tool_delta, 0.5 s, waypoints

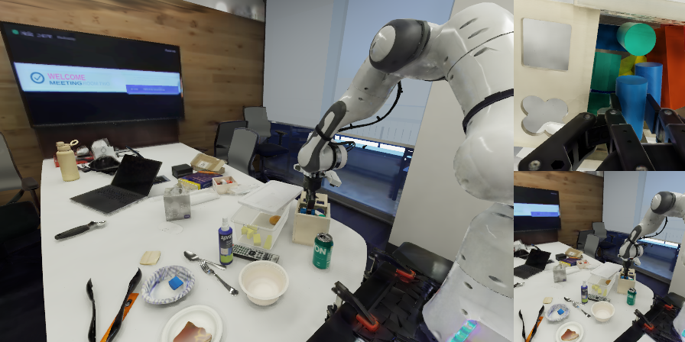R 238 491 871, -2 100 -1, -14 -1 -99, 27. Camera 609, 1 34 94, 100 -3 0

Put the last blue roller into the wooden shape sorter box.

R499499502501501500473
